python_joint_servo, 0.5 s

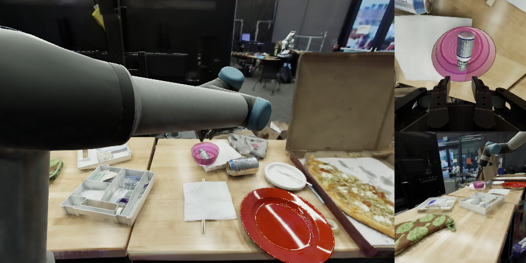R joints -205 -73 89 -112 -67 -251, 667 -54 136, 26 31 -91, -74 67 2, 34. Camera 15 -242 518, 83 29 -47, 34 -94 3
arm.servo_j([-3.574, -1.273, 1.546, -1.961, -1.168, -4.380])
arm.gripper.move(0.034)

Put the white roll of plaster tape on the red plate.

arm.servo_j([-3.512, -1.289, 1.345, -1.736, -1.358, -4.236])
